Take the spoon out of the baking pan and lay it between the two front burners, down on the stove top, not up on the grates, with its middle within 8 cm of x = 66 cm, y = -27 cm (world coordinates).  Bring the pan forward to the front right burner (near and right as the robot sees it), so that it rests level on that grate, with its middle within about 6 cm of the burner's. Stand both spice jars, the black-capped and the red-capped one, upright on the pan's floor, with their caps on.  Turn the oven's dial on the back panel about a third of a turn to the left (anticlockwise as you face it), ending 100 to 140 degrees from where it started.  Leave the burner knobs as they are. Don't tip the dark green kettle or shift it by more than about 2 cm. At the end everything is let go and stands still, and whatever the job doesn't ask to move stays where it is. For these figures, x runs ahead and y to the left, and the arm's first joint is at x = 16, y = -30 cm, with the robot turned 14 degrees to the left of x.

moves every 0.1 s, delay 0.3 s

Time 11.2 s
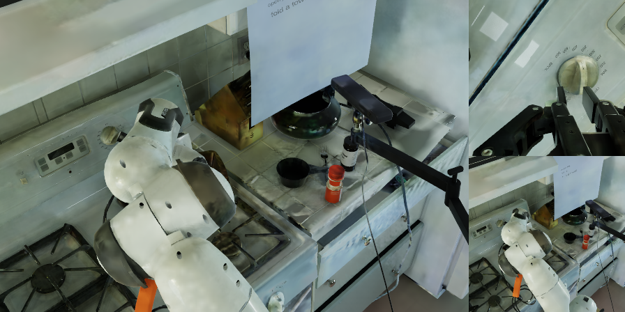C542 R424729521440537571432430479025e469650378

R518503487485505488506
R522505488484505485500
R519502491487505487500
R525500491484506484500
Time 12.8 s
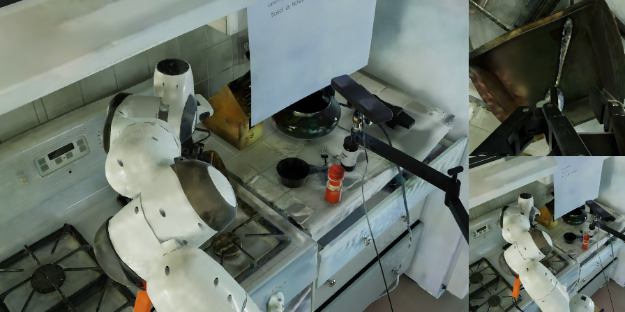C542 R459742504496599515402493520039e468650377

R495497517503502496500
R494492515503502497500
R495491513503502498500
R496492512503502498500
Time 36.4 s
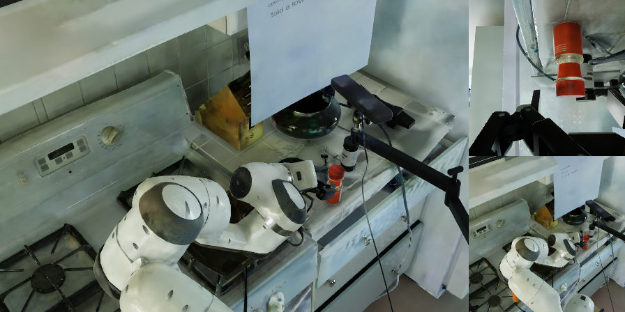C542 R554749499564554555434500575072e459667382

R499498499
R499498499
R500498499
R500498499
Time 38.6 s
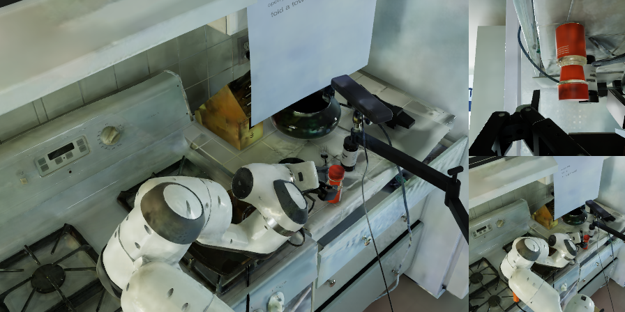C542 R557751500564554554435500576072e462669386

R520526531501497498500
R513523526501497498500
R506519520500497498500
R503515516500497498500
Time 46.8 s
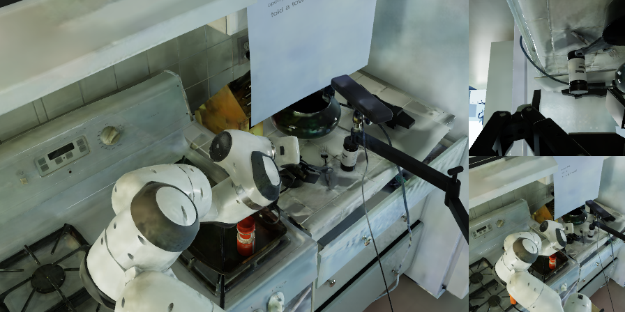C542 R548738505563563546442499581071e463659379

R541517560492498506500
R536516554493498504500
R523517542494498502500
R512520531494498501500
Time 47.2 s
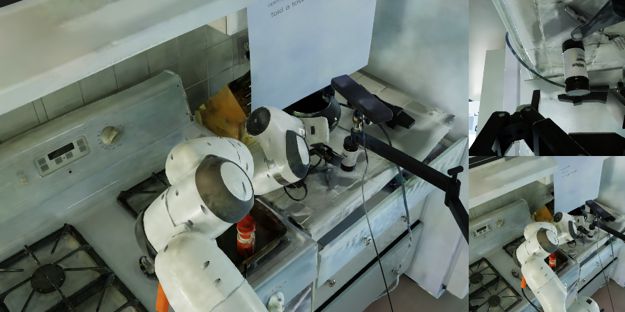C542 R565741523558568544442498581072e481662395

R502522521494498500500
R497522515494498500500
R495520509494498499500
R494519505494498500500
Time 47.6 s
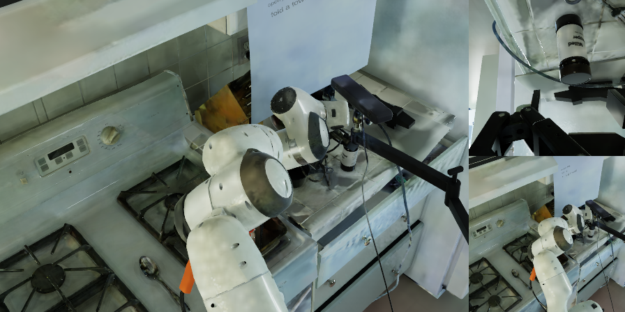C542 R574741534556570543442496581072e493666402

R494518501494498500500
R494518500494498500500
R494517499494498500500
R493517498494499500500
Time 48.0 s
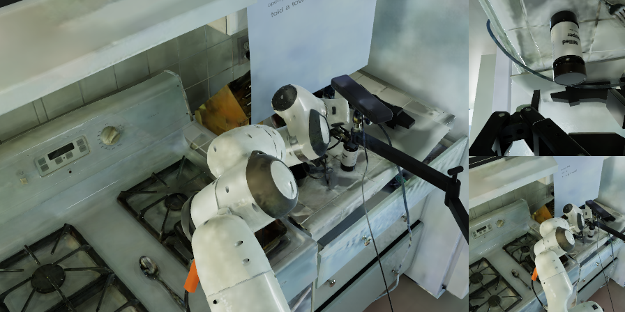C542 R574742536556570543442497581072e495669404

R494515499496499500500
R496510500
R499505500
hold
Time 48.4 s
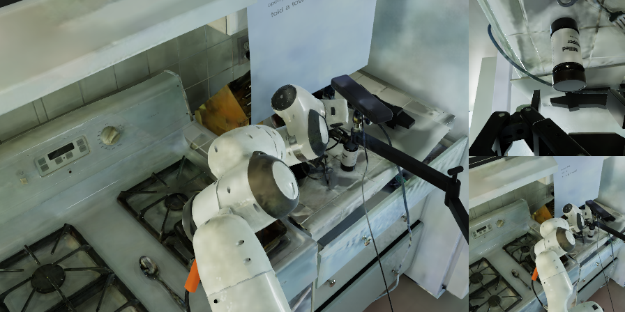C542 R572745536556572541441500581072e496670404

R502498499
R501497499
R500498499
R499498499
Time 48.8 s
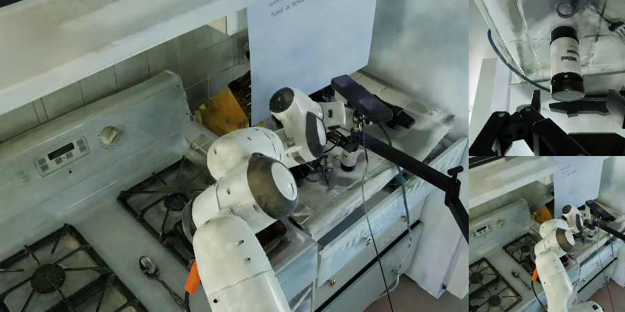C542 R572747536556572541440501580072e496671405

R499499499
R499499499
R499499499
R499499499
R499499499
R499499499
R499499499
R499499499
R499499498
hold
R499501498
R499501498
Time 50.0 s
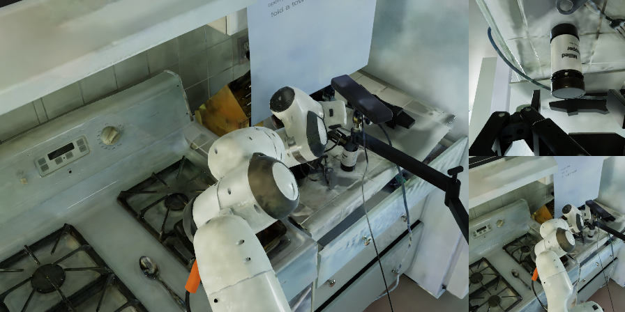C542 R572746536556572541440501580072e496671405

R499501498
R499501498
R509514505
R518527511
R528538518
R535544525
R533539527
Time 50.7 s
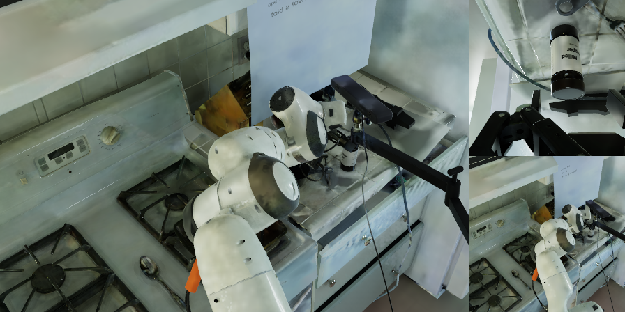C542 R573748536555573540441501581072e498672406

R527534526501499497500
R516523522501499497500
R508515519
R502510515
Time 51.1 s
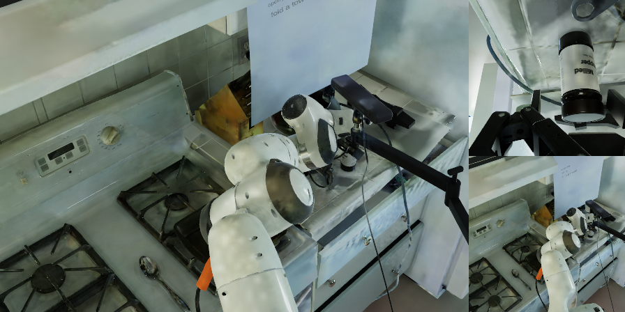C542 R582758539555573539441501581072e504679409

R500507511
R500507508
R501508507
R502508506501499499460
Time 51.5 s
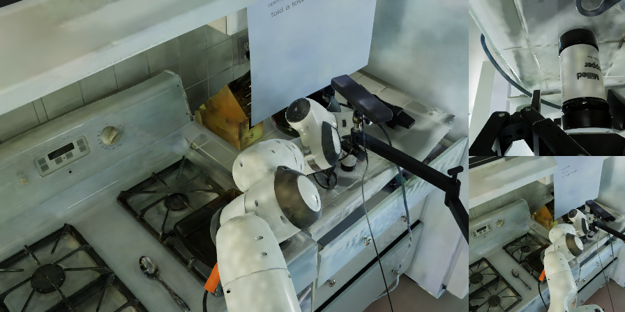C542 R583759542556573540441501581072e507684410

R502506506501499499460
R502505505501499499460
R501504506501499499460
R502504505501499499460
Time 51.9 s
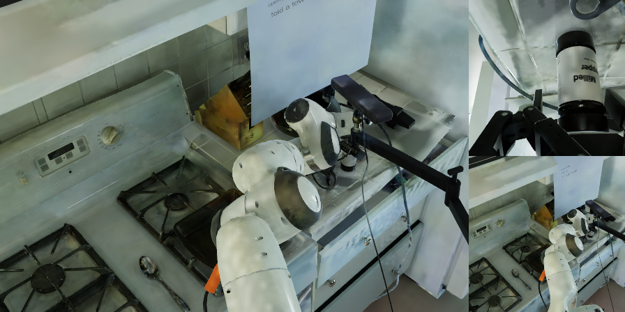C542 R583761542556573540441501581059e508685410

R501504504501500500460
R501504502501500500460
R500504501500500500460
R500504501
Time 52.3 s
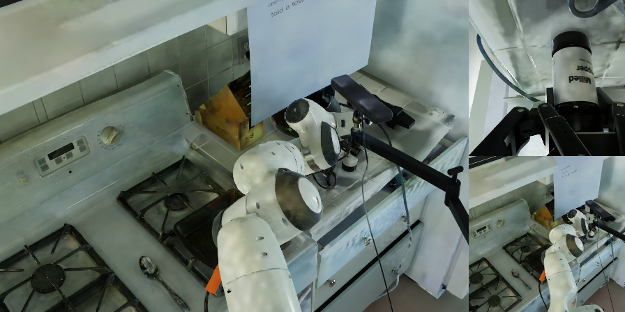C542 R583760543556572540441501580047e508686411

R500504500
R500504500
R500504499
R500492500
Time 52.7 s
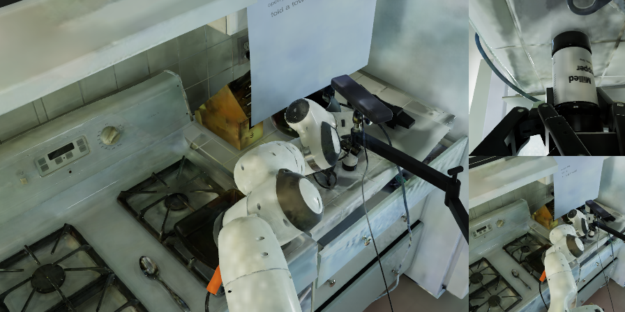C542 R583760544556572541440501580047e509686411

R501480500
R502469501
R503458502
R503449501
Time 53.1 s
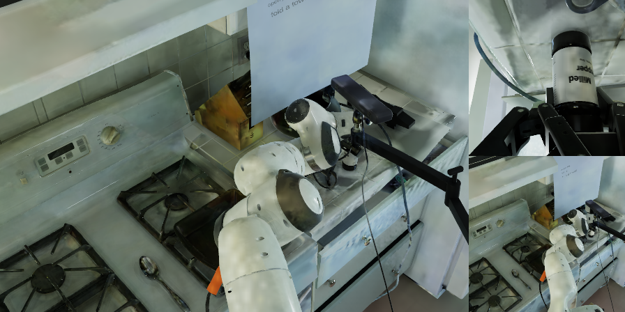C542 R583760544556572541441501581047e509686411

R501444499
R493453492
R485464486
R478476479
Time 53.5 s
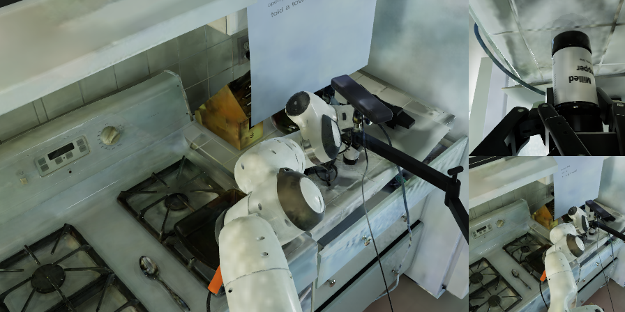C542 R584753545557572541441500581046e509684410

R472484472
R464486465
R459484461
R449482453
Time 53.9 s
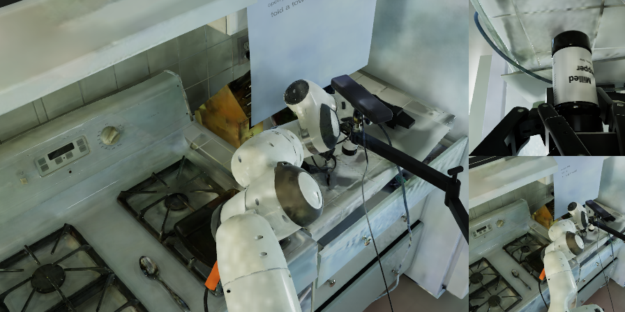C542 R580747545556572541441500581046e505679409

R441480446500499501490
R435479440
R432480436
R431482434499498502490
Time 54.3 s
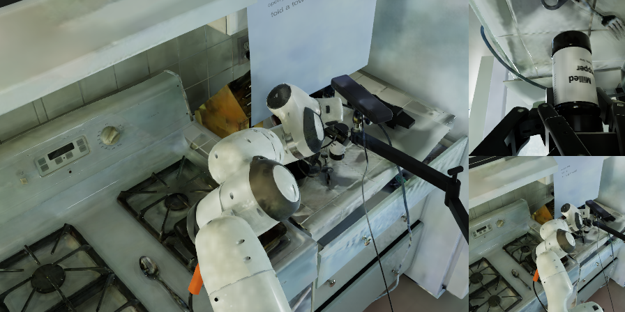C542 R567745538557571541440501580046e493672404

R432484434498498502490
R434486434498498502490
R435487435499498503490
R436488436499498503490
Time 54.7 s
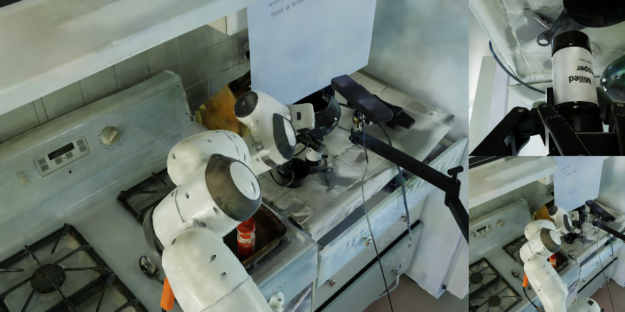C542 R547741526557570542440502580046e477662392

R436489436499498503490
R437490437498498503490
R437492437497498503490
R438493438497498503490
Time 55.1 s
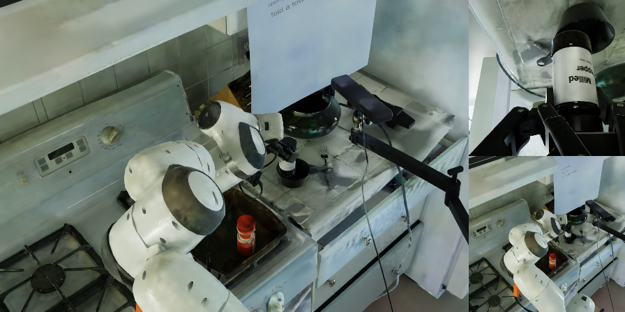C542 R527736512557569544439501579046e463655377

R439494438497498503490
R443496440497499503490
R446499442496499503490
R453505448496499503490
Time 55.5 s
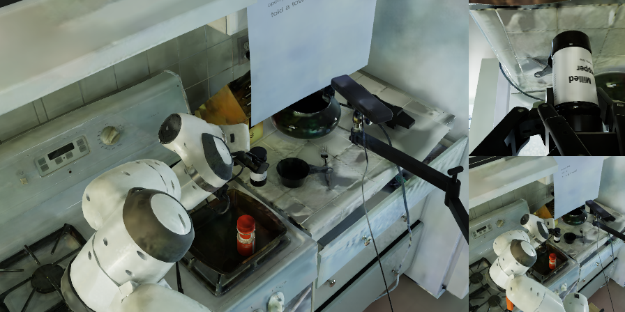C542 R506733498556569545437500578046e454652360

R460511453496499503490
R474526463497500503490
R486538470497500502490
R498549479497500502490
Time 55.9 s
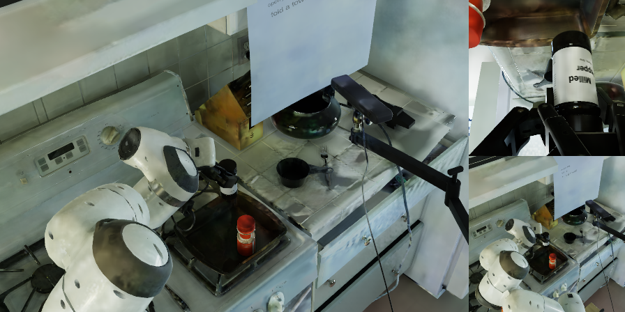C542 R488732485555570546436500577046e450650346

R503556486
R506549492
R507541496
R506525497
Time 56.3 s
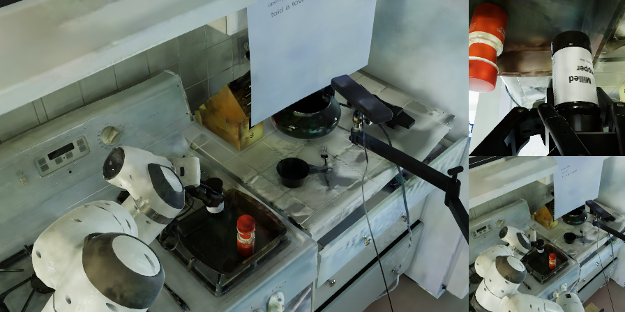C542 R483744479555571544436501577046e448652343

R503513497
R500506496
R499504495
R499503495
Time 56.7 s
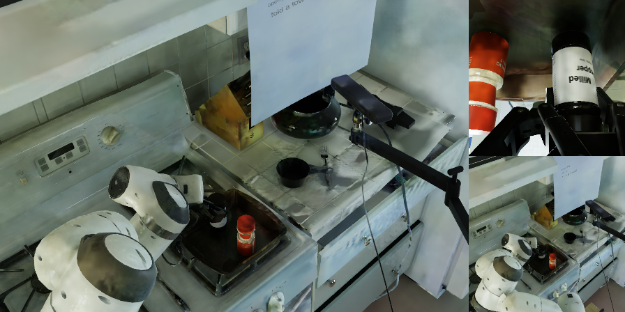C542 R485753479556570544437502577046e446656346

R499503495
R499504495
R500504494
R499503494
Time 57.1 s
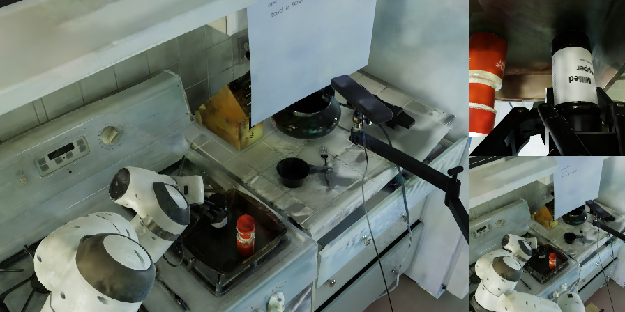C542 R485753479556570544436501577046e446657346

R499502495
R498501497
R499500498
hold
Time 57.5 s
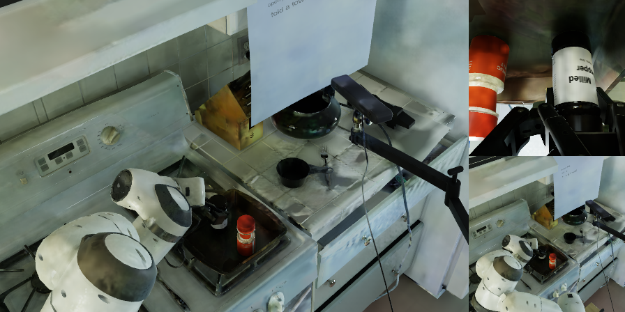C542 R485754478554571544436501577046e446656346

hold
hold
hold
hold
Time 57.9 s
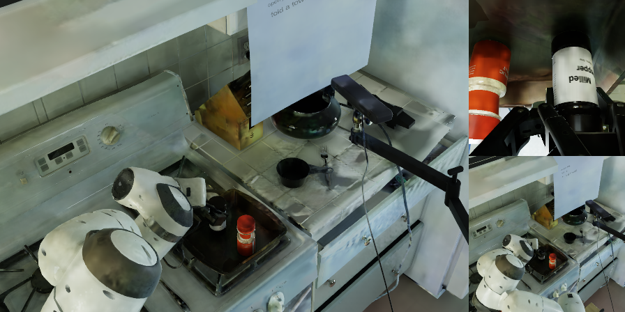C542 R485754478553573543437500577046e447654346

R501499502
R501499502
R501499502500500499520
R501499502500500499520
R501499502500500499520
R501499502500501499512
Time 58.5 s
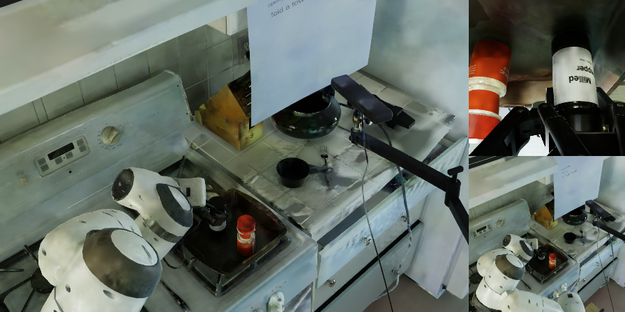C542 R485754478553573544436501577046e447654346

hold
hold
hold
hold
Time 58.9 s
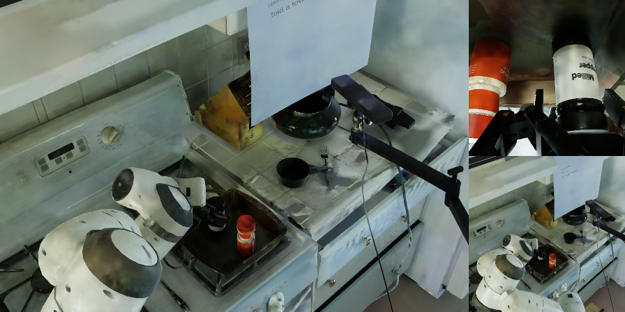C542 R485754478553573544436501577066e447654346

hold
hold
hold
hold
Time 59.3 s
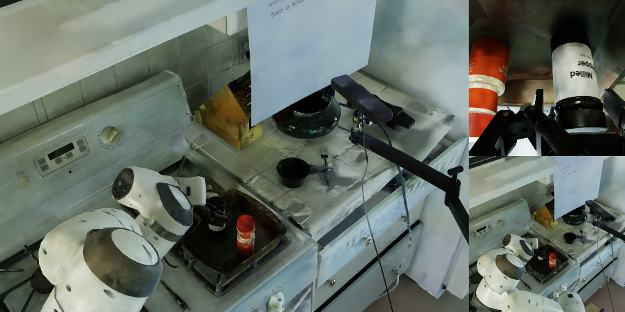C542 R485754478553573544436501577066e447654346

R495483495
R490466492
R482447485501500500508
R474437478500499501508
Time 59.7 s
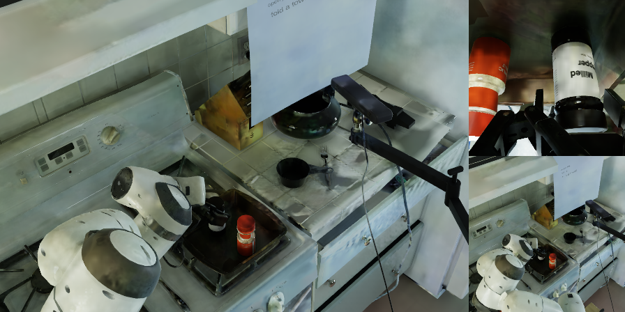C542 R485753478554572543436502577066e447654344

R466437470499499502521
R462441465498499503515
R472462472497498504512
R484482481497498504500
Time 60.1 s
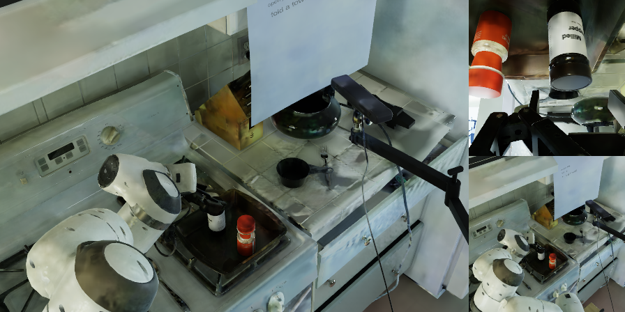C542 R480736476557569545437501578078e448651336

R495497489497499503500
R502503494497499503500
R502504495497499503500
R501504495498499503500
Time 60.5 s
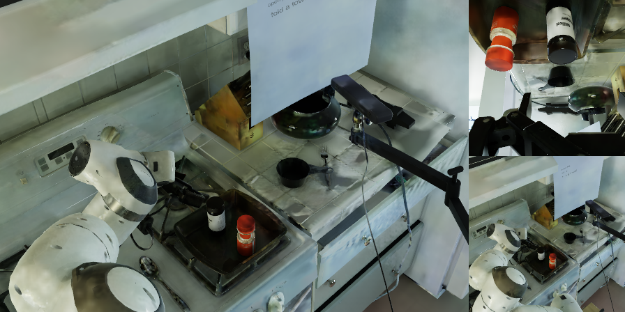C542 R473725470556570545437501578090e450647327

R500504496498499503500
R499503497498499502500
R498501498
R498500499
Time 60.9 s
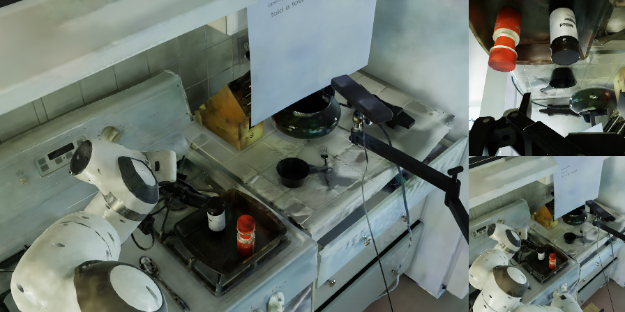C542 R474726469556571544437501578090e451646327

hold
hold
hold
hold
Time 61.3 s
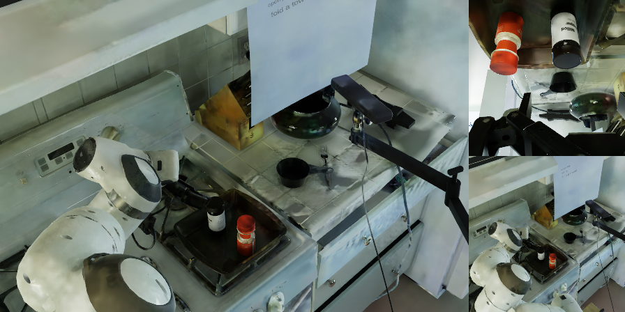C542 R474726469554573543437502577090e453644328

hold
hold
hold
hold
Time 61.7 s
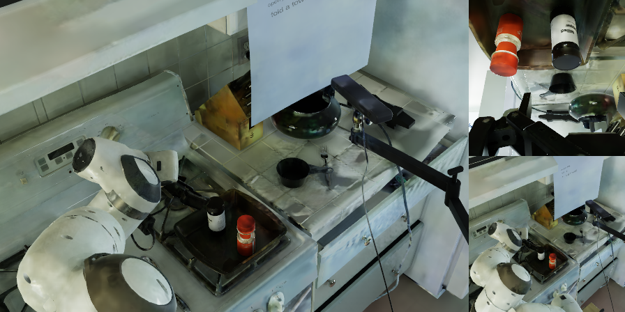C542 R473726468554573543436502577090e453644328

hold
hold
hold
hold
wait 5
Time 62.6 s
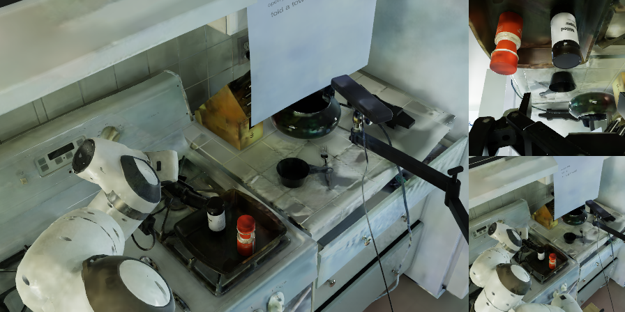C542 R473726469554572543436502577090e453645328

hold
hold
hold
hold
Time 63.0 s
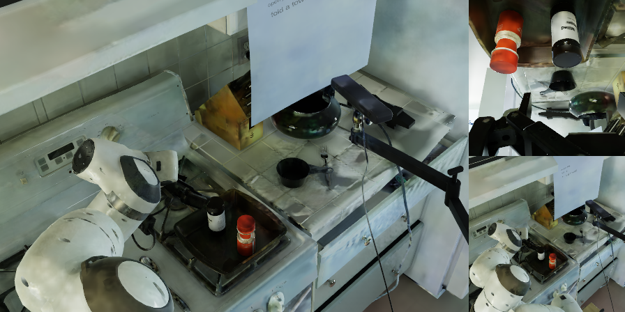C542 R474726469555572543436502577090e453645327

done
